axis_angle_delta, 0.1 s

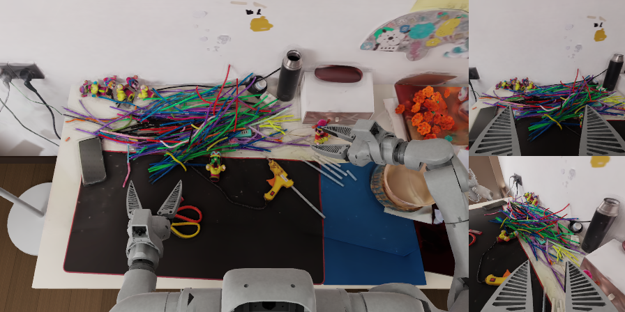R 499 -200 181, 44 67 -59, 84 -54 1, 59. L 345 265 218, 93 1 -36, 1 -100 -1, 119. Camera -15 40 1256, 39 1 -92, 0 -100 -1

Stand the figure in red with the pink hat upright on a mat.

right position: 3.6 -0.8 1.1; rotation: -0.60 0.00 0.80 12.6; gripper: 6.0
left gripper: 11.9
